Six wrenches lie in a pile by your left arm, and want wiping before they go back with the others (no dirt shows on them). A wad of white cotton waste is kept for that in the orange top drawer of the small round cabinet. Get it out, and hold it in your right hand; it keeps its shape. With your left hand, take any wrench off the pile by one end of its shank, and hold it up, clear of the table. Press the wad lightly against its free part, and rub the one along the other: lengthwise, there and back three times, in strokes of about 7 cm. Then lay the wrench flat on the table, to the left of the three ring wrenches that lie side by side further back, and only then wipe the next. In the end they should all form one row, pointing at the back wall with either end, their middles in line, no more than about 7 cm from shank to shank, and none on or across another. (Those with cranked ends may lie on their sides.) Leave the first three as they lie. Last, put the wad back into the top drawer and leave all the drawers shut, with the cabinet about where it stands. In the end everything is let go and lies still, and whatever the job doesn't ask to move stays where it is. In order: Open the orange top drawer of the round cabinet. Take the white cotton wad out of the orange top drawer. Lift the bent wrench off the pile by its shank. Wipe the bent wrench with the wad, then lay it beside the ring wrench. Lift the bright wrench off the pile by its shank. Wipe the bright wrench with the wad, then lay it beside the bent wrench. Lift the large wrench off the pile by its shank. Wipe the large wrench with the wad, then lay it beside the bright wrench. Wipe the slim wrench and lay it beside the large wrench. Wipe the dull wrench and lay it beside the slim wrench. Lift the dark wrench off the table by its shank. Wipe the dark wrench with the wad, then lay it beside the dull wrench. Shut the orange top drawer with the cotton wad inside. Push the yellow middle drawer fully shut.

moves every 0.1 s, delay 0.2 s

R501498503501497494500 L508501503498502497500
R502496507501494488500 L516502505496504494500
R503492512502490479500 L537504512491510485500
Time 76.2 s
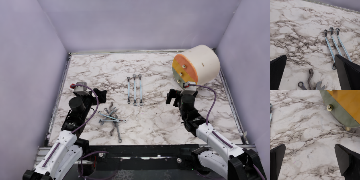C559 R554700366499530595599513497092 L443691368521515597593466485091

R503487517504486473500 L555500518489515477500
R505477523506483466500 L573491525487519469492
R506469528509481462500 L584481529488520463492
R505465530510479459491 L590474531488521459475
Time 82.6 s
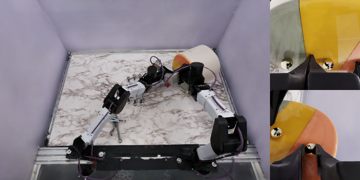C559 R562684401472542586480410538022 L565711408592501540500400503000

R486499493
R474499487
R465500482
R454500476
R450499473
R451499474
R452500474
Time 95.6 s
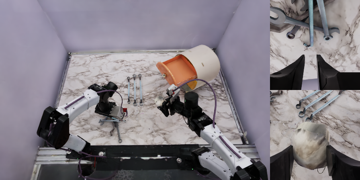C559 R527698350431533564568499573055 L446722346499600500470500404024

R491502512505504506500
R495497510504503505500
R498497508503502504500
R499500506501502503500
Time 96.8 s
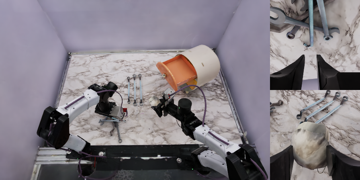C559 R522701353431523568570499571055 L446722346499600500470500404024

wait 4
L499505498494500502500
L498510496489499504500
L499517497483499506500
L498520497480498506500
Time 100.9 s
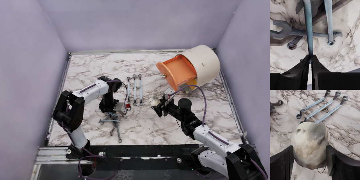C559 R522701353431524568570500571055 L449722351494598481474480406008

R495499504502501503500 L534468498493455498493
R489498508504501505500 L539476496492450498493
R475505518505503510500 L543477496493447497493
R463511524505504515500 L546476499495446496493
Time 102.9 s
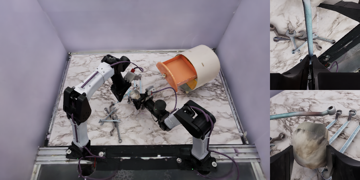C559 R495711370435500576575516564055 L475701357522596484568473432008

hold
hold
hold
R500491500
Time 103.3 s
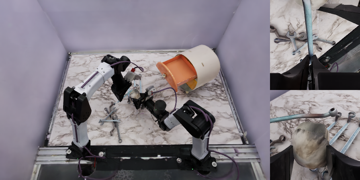C559 R495710370435499576575517564055 L476701357522596485568473432008

R499481500
R500478501
R501474500
R498479497500499500500
R495488493499498499500
R475487475500491500500
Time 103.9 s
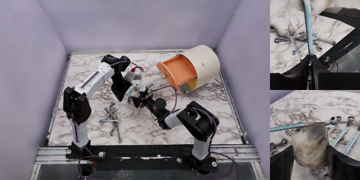C559 R495706371435500576575517564055 L476701357523596485568474432008

R457486458500485500500
R454486454501483501500
R460486459501485501500
R489487487501494501500
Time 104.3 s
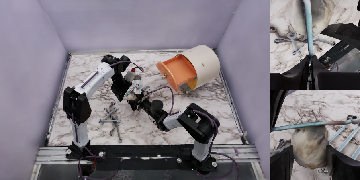C559 R484706361427501568567517572055 L476701357523596485568474432008

R510488508501502501500
R534490531501510501500
R551492547501516501500
R555492549501517501500
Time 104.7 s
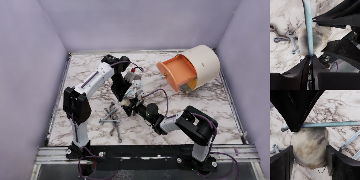C559 R481706358425502566565517574055 L475701357522596485568473432008

R549493541501515501500
R519492512501505501500
R497491491502498501500 L498500498
R474489470502490501500 L497500496
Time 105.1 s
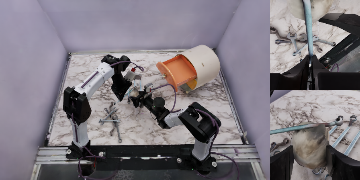C559 R494706371435502576575517563055 L476701358523596487568474431008

R458487454502484501500 L497500496
R454487449502482501500 L498500497
R461487456502484501500
R489488485502494501500
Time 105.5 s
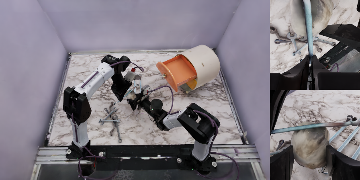C559 R484706361427502568568517572055 L476701357522596485568473432008

R510488507502502501500 L501500502
R534490531502510501500 L502500504
R552491548502516501500 L502500504
R555492550502517501500 L502500504
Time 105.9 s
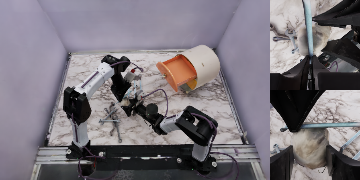C559 R481706358425502566565517574055 L475701356521596484568473432008

R549493541502515501500 L501500502
R519492512502505501500
R498491492502498501500 L498499498
R475489470502490501500 L497499496
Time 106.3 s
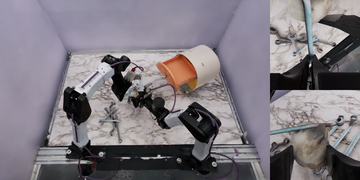C559 R494706371435502576575517564055 L476702358523596487568474431008

R458487454502484501500 L497499496
R454487449502482501500 L498499497
R461487455502484501500
R489488485502494501500 L501500502
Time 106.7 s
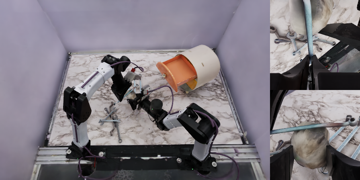C559 R484706361427502569568517571055 L475701357522596484568473432008

R511488508502501501500 L501500503
R534489531502510501500 L502500505
R552491548502516501500 L502500504
R554492549502517501500 L502500504
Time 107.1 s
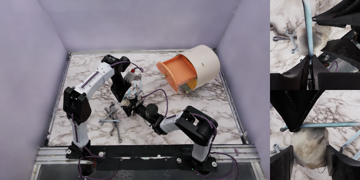C559 R481706358425502566565517574055 L475701356521596483568473432008

R548492541502515501500 L502500503
R527505519502507501500
R512519505502503501500 L499499498
R507518501 L497499496
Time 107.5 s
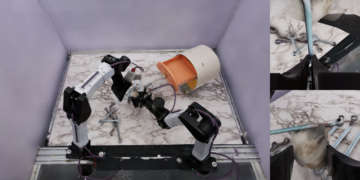C559 R494706371435502576575517564055 L476702358523596486568474431008

R507516499 L497499496
R508505499 L499499497
R508498499
R508501499
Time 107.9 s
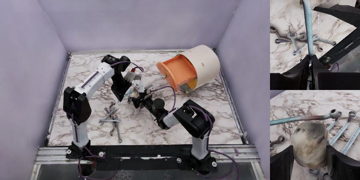C559 R494710372436500576575517564054 L475701357522596485568474432008

R508503499
R507504499
R506503500
R504500501
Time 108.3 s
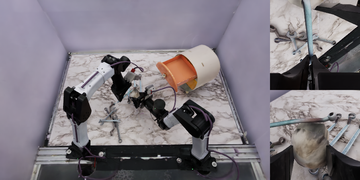C559 R495710371436500577575517563054 L475701357522596485568474432008

R503498501
R501497501
R500497500
R500497500
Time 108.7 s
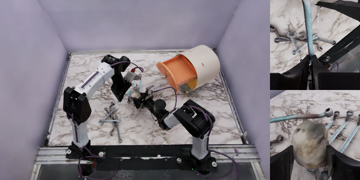C559 R496711372436501577576517563054 L475701357522596485568474432008

R500497500
R500497500
R500497500
R500497500
R500498500
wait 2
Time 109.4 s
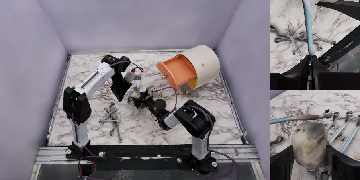C559 R496710372436500577576517563054 L475701357522596485568474432008

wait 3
R506502498 L501503508503496501493
R513502496 L502507514506491502493
R529500487500498497500 L500516524509480507493
R541493479500497495500 L497525532512471512493
R546481467500493489500 L492533535512464517493
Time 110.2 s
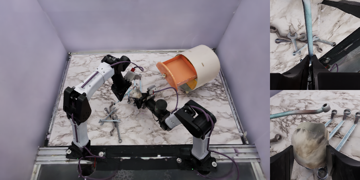C559 R500712371438503578577517561054 L476702360522597490572477435008

R545475458498489483500 L488539535510460522493
R536481456495487479500 L485543535508457525493
R530497457491487476500 L484544535506456527493
R519524465486489477500 L485539537507457526493
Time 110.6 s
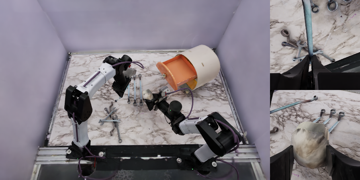C559 R517696362436500577577506564054 L475710369508600504592494460008

R512542472482491479500 L487532538508459525493
R504541482483493484500 L488535529504468520493
R501531489487495490500 L489541519500477515493
R498518495492496494500 L488540507498486511493
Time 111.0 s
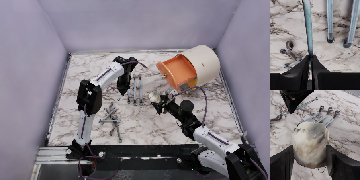C559 R523697354433516572573498568054 L475722381486599508599514496008

R497508498496497497500 L486535502498491508493
R496503500497497499500 L486523501500494506493
R496501500498497499500 L485517499500496506493
R496500501 L483514497499497507493
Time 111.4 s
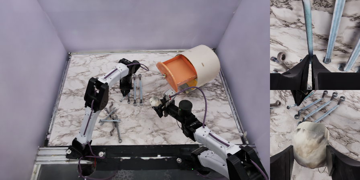C559 R523701352432522570572498570054 L476731382481598504598519505008

R497500502 L484510498499497507493
R498502501 L484509498499498506493
R499502500 L484508498499498506493
L484509498498498506493
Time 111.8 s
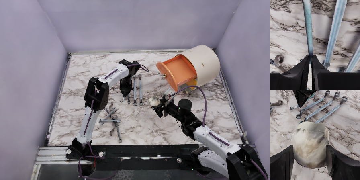C559 R522701353431524568570499571054 L475732382481598504598519506008

L484508497498498506493
L485507497498498506493
L488506498498498505493
L492504499499499503493
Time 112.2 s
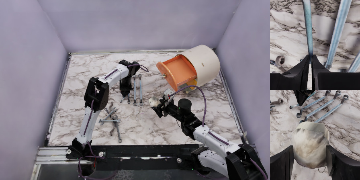C559 R522702352431524568570499571054 L473734382478598504597521507008

L496504498
L497503498
L499503498
L500503499
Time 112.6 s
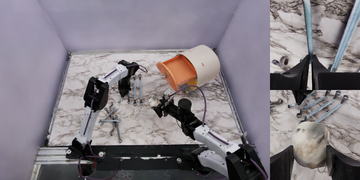C559 R522702353431524568570499571054 L472734382476597503597524508008

L501502499
L501502500
L501502500
L501502500
L501502500
L501502500
L501502500
L501502500
L501502500
L501502500500500500519
L501502500500500500519
L501502500500500500517
L500500500500500500500
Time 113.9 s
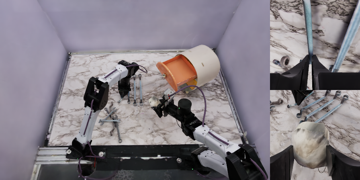C559 R522702353431524568570499571054 L471736382475597502597525507024

L500500500
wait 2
L500492500
L500484500
L500466496501504500500
L499450493502508499500
L498446484505520498500
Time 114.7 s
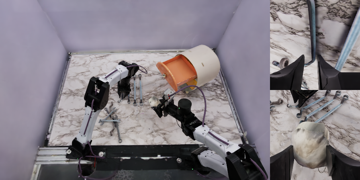C559 R522702353431524568570499571054 L471735381474597501596526507025

L499444477508531495500
L500449469512541492500
L505457470515547490500
L509469474516551487500
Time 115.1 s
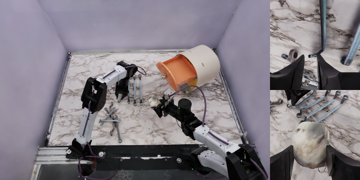C559 R522702353431524568570499571054 L467728373474597503596526490025

L510477478515553486500
L511481479514554485500
L513480479513555483500
L516480478511555481500
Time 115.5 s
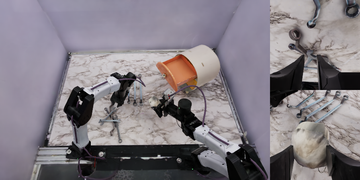C559 R522702353431524568570499571054 L464726359487598517585520450025

L518480476510556481500
L519481473508556480500
L518483470506557480500
L518483470505554481500
